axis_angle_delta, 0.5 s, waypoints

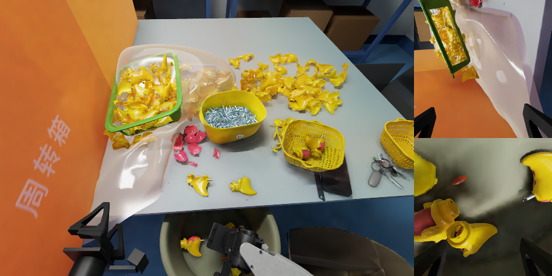R 431 -42 -119, 19 11 -98, 35 92 17, 73. L 456 240 80, 95 -2 -32, -32 -1 -95, 89. Camera 360 26 537, 58 -2 -82, -1 -100 1

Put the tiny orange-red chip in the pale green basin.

right position: 1.8 -1.0 0.0; rotation: -0.33 -0.13 0.94 30.4; gripper: 7.4
left position: 0.0 0.0 0.0; rotation: 0.36 -0.84 0.41 0.1; gripper: 9.0
